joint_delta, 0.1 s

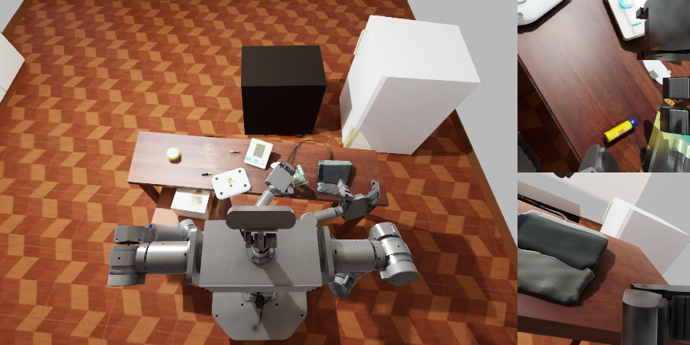R joints -111 104 -141 105 51 117 128, 361 -437 116, 94 -2 -35, 12 95 27, 123, tips -60 -29 152, -103 -170 146, -78 -189 142, -6 -90 64. L joints -102 -116 -38 53 -77 25 -81, 417 -113 50, 5 5 -100, 99 -14 4, 57, tips -58 79 132, -68 142 127, -46 169 130, -11 105 32. Camera -151 7 1247, 46 -1 -89, -1 -100 0

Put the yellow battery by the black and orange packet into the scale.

R500500500500500500500501t500501500i500500500 L462511523447537515417502t500500500i500499500m500499500r500500500
